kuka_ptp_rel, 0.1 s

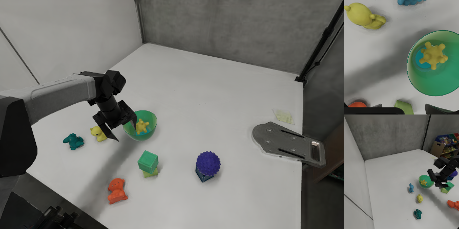R joints 9 145 123 -57 -4 -57, 508 59 138, 18 10 -98, 91 -40 13, 74. Camera 224 -302 668, 61 33 -72, 45 -89 -3

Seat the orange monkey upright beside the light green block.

PTP_REL {A1 0.90, A2 1.05, A3 0.84, A4 -3.63, A5 1.98, A6 2.24}
